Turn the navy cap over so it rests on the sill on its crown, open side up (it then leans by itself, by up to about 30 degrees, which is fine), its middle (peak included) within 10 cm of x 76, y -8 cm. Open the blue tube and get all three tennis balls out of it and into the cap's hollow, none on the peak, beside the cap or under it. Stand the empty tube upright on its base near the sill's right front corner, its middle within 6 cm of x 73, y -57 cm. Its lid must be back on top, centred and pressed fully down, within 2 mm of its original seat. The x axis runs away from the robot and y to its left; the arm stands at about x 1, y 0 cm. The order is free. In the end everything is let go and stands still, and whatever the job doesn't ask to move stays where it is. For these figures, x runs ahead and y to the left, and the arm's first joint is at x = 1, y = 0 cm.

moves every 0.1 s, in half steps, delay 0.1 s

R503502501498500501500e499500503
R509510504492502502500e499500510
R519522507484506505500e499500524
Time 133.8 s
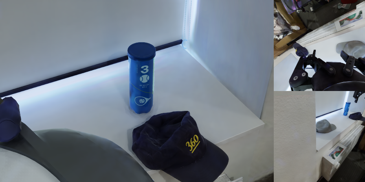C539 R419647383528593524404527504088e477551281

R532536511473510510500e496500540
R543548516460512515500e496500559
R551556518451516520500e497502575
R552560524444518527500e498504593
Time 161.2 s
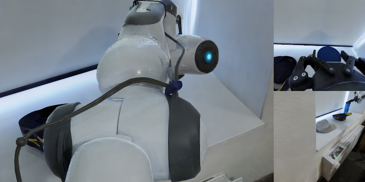C539 R498674517459547578589500546088e493606363

hold
R502496499
R502496496
R502498496
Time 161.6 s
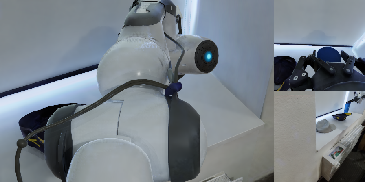C539 R498674518459547578589500546088e493607363

R502498496
R500498496
R498498497
R498498497
R497498495
R497498495498498501460
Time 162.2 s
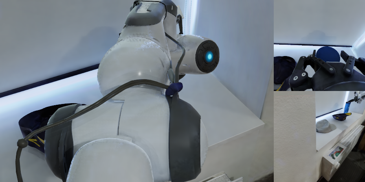C539 R498674518459547578589500546088e493607363

R497498495498498501460
R498498497498498501460
R498498497498498501460
R496498498498498501460
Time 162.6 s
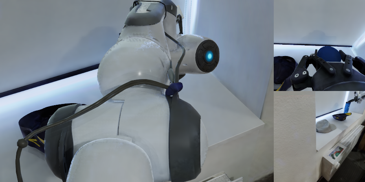C539 R498674518459547578589500546078e493607363

R498498497500498500460
hold
hold
hold
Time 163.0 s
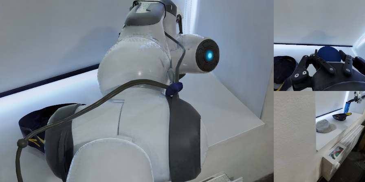C539 R498674518459547578588500547078e493607363

hold
R499506498
R499514498
R499514498
R499514498
R499514498
R499514498
R499514498
R499514498
R498514497499502503490
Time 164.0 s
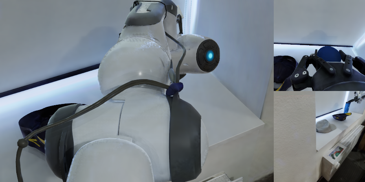C539 R498674518458547578588500547078e493607363

R495514496498502504490
R491514494494500509490
R487514490491500512490
R483514487488500519490
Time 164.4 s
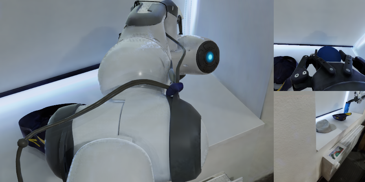C539 R498674518457546578588502547078e493607363

R479514485484502524490
R476512484482502528490
R474510485481500530490
R476508487479500531490
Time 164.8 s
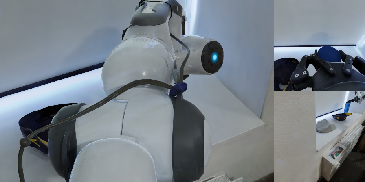C539 R497674517453545576588512547078e494607363

R479508489478500530490
R486504492477500528490
R492502495479500527490
R497492502482498520490
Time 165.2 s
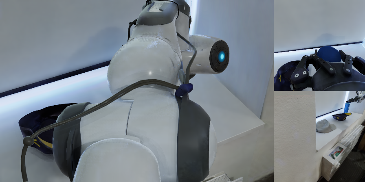C539 R495672516448543574585526546078e496606362

R501484506486498511490
R502474508493500500490
R501464513499500491490
R501452513506502480490
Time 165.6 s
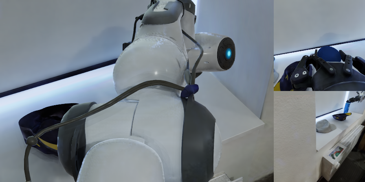C539 R496671515445543571583533545078e497606362

R499438514513502468490
R500444512513502471490
R497458507506502480490
R500474500501502486490
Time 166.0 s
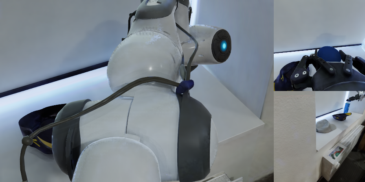C539 R495666516448544573585522547078e496604362

R506482499498502489490
R509484499499504491490
R507482500500504493490
R501482502499502494490
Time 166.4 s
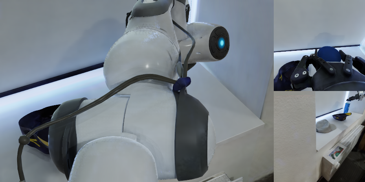C539 R496666516450545574586519547078e495603361

R498486501
R498492501
hold
R500504500
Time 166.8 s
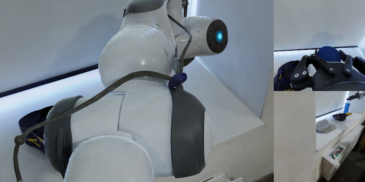C539 R496663516451547574587516547078e494602361

R500506500
hold
hold
hold
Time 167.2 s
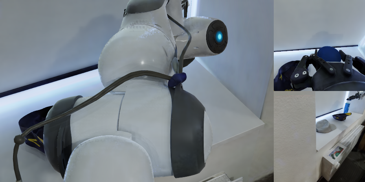C539 R496664516451547574587518546078e493601361

hold
R518502484503504498490
R537504465504506495490
R555504445506508491490
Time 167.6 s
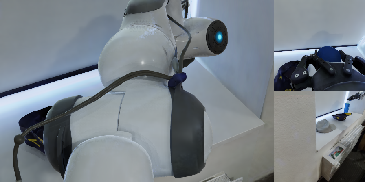C539 R497665516453548574588517545078e494601360

R565500430508508490490
R570496419508508490490
R546492434509506495490
R544494433509506495490
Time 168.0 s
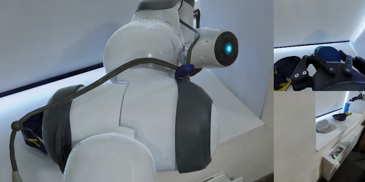C539 R507667508459549577591512540078e495594357

R544496431509506492490
R552500424510508489490
R541496440507506493490
R539508441507506493490
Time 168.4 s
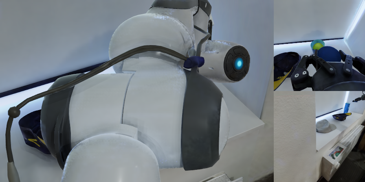C539 R515668499465549579593507536078e496587353

R540520443509506492490
R546536441509506492490
R538556451510504494490
R530568465509504495490
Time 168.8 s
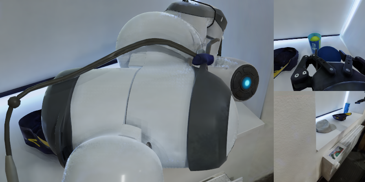C539 R521673491470550581594504533078e497583350

R517576478510502496490
R506554494508500498490
R500560507509498499490
R498568515510498501490
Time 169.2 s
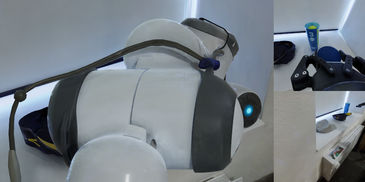C539 R525684485473551582595501531078e499584350

R500580519510498501490
R504564521510498501490
R507568526510498501490
R508570533512498500490
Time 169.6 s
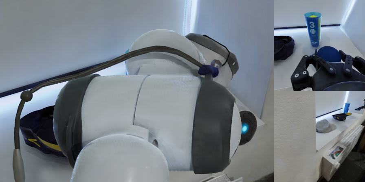C539 R524695483472552581595502531078e499589353

R508580535512498500490
R508562535512500500490
R508566535513500502490
R509562534513500502490
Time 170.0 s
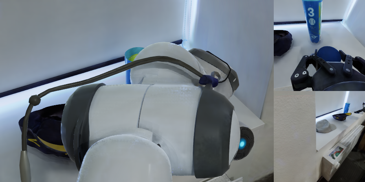C539 R524707483472552581595502532078e500595357

R509560534513500502490
R511556533512500500490
R509544534513500499490
R509534534513500499490
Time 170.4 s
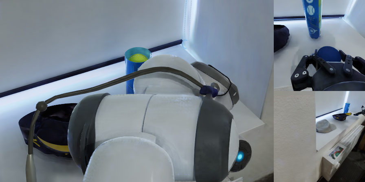C539 R524716483471552580595502532078e501601360

R508526533513502502490
R508522533513502502490
R507518531513502502490
R509518530513500502490
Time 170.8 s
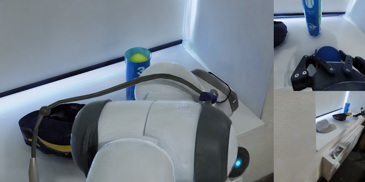C539 R524721483471552581595502532078e502605361

R509518530512500500490
R509518530512500500490
R508514528512502500490
R508508528513502502490
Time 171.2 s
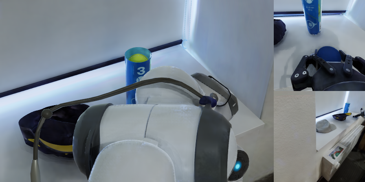C539 R524723484471552581595502532078e502607362

R507504526513502502490
R507500526512500500490
R507498526512500500490
R507498526512500500490
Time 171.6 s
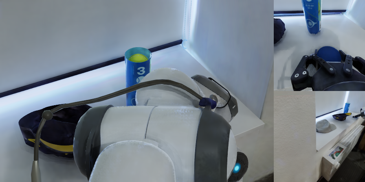C539 R524724484471551581595502532078e502608362

R508500521510502501490
R507502515507500500490
R505502509
R500500504
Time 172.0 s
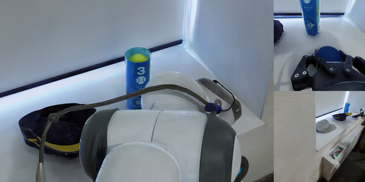C539 R525724487471547583595500532078e504611362

hold
R494498499
R496498498
R498500497
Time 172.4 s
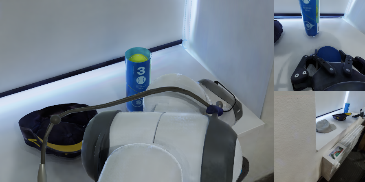C539 R525724487471547584595500532078e505611362

R498500497
R498500497
R498500497
R498500497
R498500497
R498500497497500499514
R500500496497500499510
R500500496497502499510
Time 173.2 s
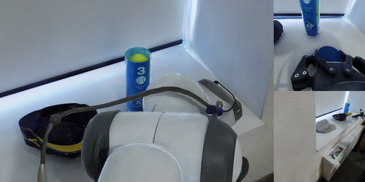C539 R525724488471547584595500532080e505611362

R501500494497502499505
R502500496
R501498497
R501498497
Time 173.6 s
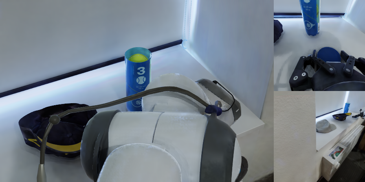C539 R524724487472547583595500532088e504611362

R501496497
R501496497
R501496497
hold
R497470499501500502500
R496442500
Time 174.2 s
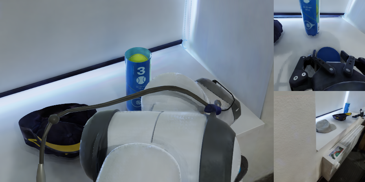C539 R525724487472548583595500532088e504610362

R471412513510492505500
R446392524517486508500
R420388530523478511500
R406394534527474514500
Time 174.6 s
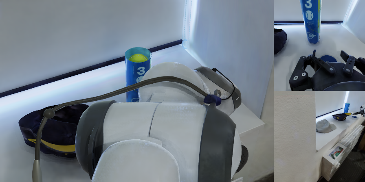C539 R521712491469542585594500534088e503605361

R410414529526474512500
R421430525524476509500
R449460513518482503500
R473480505512488500500
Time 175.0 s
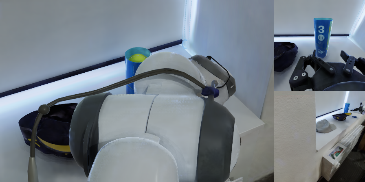C539 R509698496459530586590502542088e502601359

R488492500509490499500
R494496499506492499500
R496498498506492499500
R496498498506494499500
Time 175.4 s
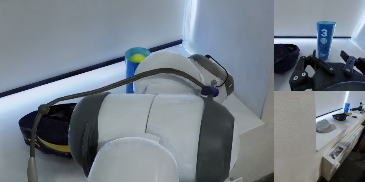C539 R507696496457528586590502544088e502601359

R499500498504494500500
hold
hold
hold
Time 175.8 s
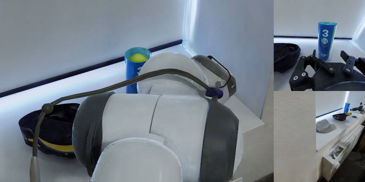C539 R507696496455526585588501547088e503601359

R499504503
R498504504
R498504504
R499504503
